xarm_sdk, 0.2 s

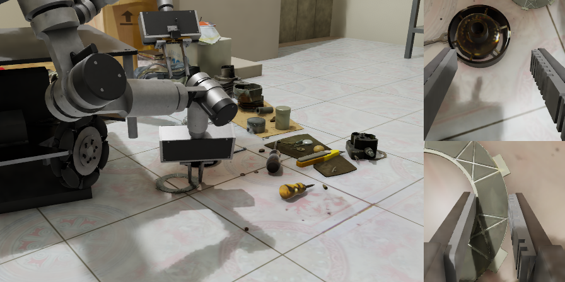R 301 -203 15, 16 47 -87, 95 -33 0, 19. L 353 18 225, -5 -56 -82, -100 8 0, 41. Camera -79 -1089 484, 40 84 -36, 90 -43 0
right.set_servo_cartesian([300.5, -202.6, 14.8, -180.0, -30.0, 71.0])
right.set_gripper_position(171)
left.set_servo_cartesian([352.7, 17.8, 224.6, 179.8, -34.5, -94.7])
left.set_gripper_position(382)

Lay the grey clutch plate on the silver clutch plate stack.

right.set_servo_cartesian([301.1, -202.1, 16.7, -180.0, -29.9, 71.0])
right.set_gripper_position(0)
left.set_servo_cartesian([352.6, 17.9, 224.7, 179.8, -34.5, -94.8])
left.set_gripper_position(376)
